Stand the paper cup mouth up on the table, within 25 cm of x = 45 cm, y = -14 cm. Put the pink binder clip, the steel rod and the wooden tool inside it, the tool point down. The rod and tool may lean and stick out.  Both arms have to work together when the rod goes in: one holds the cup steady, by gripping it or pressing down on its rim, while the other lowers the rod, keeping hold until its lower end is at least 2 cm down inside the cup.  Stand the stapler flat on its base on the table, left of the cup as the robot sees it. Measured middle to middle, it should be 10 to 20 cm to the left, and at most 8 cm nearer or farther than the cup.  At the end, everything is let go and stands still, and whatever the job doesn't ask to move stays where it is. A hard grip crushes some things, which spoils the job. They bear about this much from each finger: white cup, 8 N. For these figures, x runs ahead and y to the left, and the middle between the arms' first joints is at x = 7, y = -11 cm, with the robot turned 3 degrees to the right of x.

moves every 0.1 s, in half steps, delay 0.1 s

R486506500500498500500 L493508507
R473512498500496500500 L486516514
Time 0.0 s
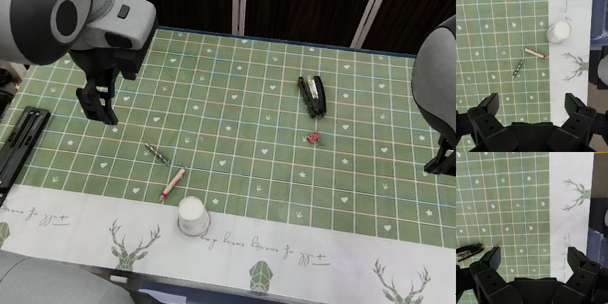C562 R577628317500600503479503402085e552547198 L456631340502600499479499402085e429546225

R447524497500490500500 L472530529
R420536495500486500500 L460546543
R416540494500488500500 L456550544
R410544493502488502500 L449558549
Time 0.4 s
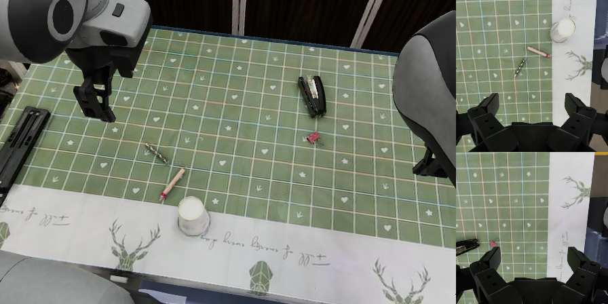C562 R569630317501600502485502401085e552547198 L453634344503600499481500402085e430545228

R408544493502488502500 L448562551501504504500
R405546491502488502500 L444562556501504506500
R403546492502486502500 L448562553501504506500
R401548492502486502500 L452560550
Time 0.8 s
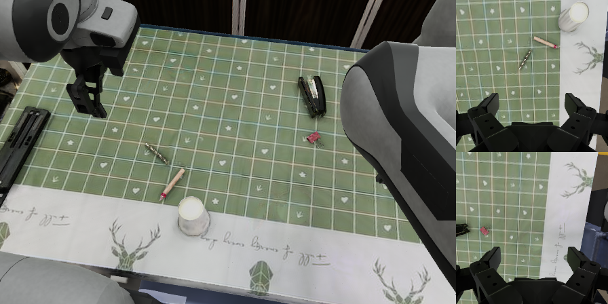C562 R556636316501600501492501400085e553547198 L446641350502600500481500402085e431542237

R404548493502486502500 L453556548
R404550493502486502500 L462546541
R404552495502488502500 L469538533
R404552495500488502500 L474530529
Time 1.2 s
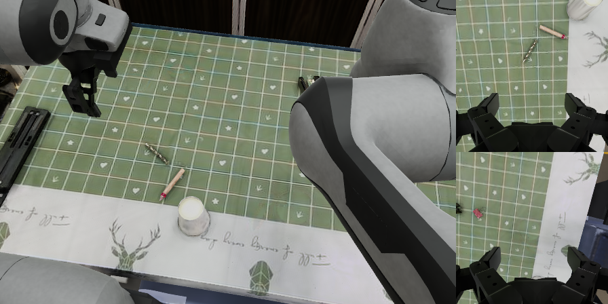C562 R543641315501600502501502400085e555546199 L441648355502600500481500402085e432540244

R402552496500488502500 L481522521
R402552494500486502500 L484514517
R402554494500486502500 L488508512
R402554494498486502500 L489506510
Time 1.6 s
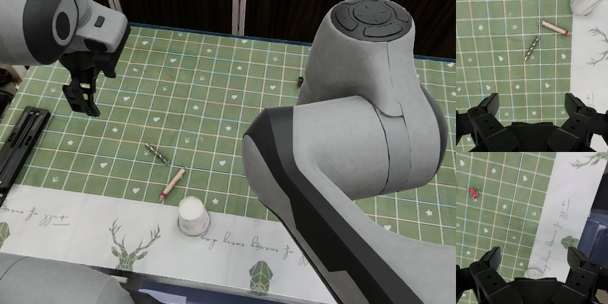C562 R530647314501600502509502400085e555545203 L440650357501600499481500402085e433539247

R400554494498486502500 L489506510
R400552496499488504500 L489506508
R398550496499488504500 L491506508
R396548499497488505500 L493504505
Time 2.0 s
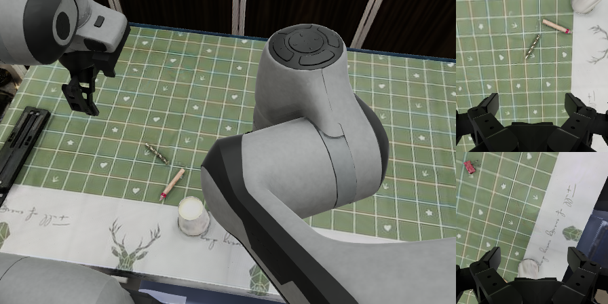C562 R517654313502600502517502401085e555542210 L439651357501600500479500402085e433539248

R394548499496486503500 L496502503
R392548497496486503500
R392550497496486503500
R396550497496488503500
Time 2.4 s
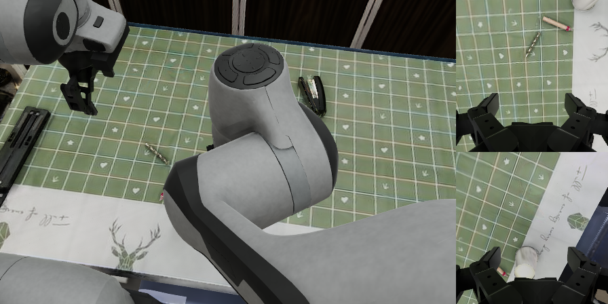C562 R503659312501600502525501403085e552540219 L439651358500600500479500402085e433539249

R423538500496492503500
R432536503498492502500
R442532505498492500500
R444530505500492500500
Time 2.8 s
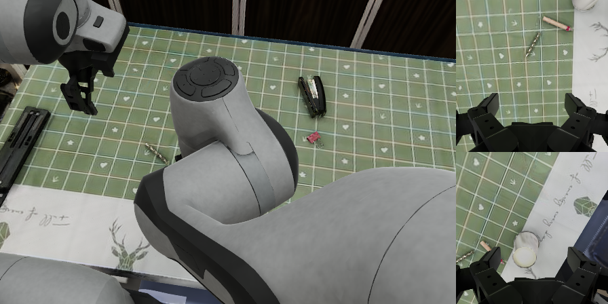C562 R493664311500600500529500404085e550539227 L439651358500600500479500402085e433539249

R448528502500492500500
R454524502500494500500
R462520502
R468518501500496500500
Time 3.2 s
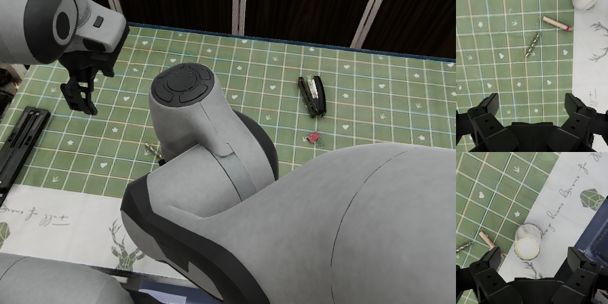C562 R487667311500600499533499405085e548539233 L439651358500600500479500402085e433539249

R470516503
R472516503
R472516501502496500500
R472516501
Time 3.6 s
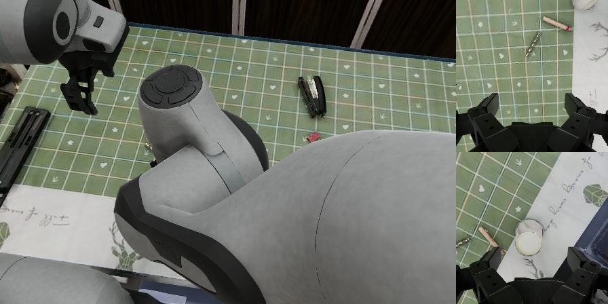C562 R484668311500600499534499406085e547539236 L439651358500600500479500402085e433539249

R478514502
R482512501
R488510502
R490508502
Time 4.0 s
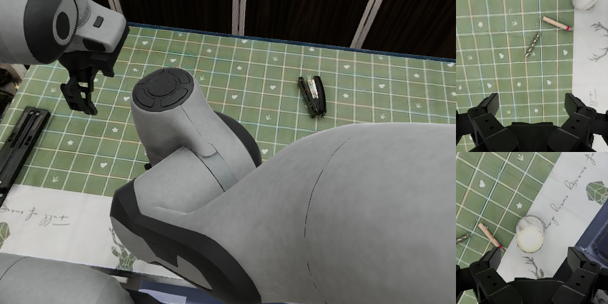C562 R483669311500600499535499406085e547539238 L439651358500600500479500402085e433539249

R490508502
R490506502
R492506501
R494504499
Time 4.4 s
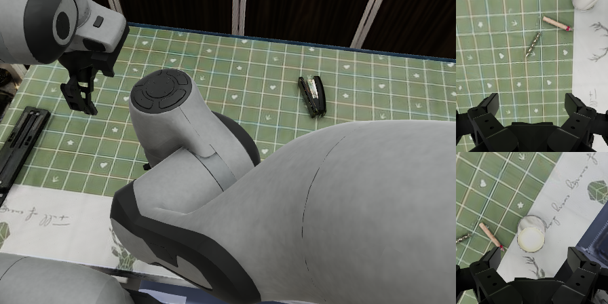C562 R482669311500600500535500406085e547540239 L439651358500600500479500402085e433539249

R496504501
R500500500
R500500500
hold
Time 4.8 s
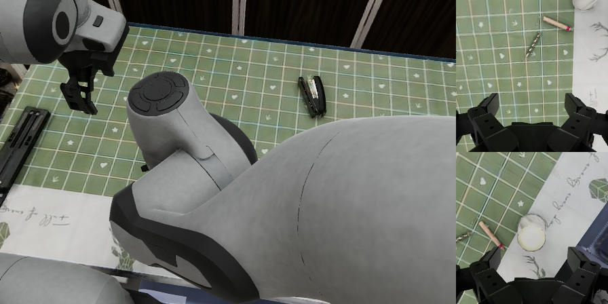C562 R481670311500600500535500406085e546540240 L439651358500600500479500402085e433539249

hold
R500508502
R500518502
R498542502
R498564502
R500576500
